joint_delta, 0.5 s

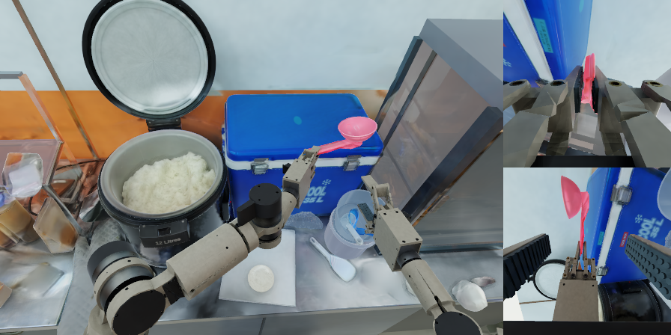R joints 65 98 145 102 68 -60 22, 422 -127 477, 97 2 -23, -22 -15 -96, 75. L joints -56 104 36 -62 97 -22 -1, 578 -56 447, 84 -53 -14, 22 10 97, 8. Camera 52 180 988, 66 -8 -75, -8 -100 4

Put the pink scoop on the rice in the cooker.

R500500500500500500500501 L459329631484557523471492
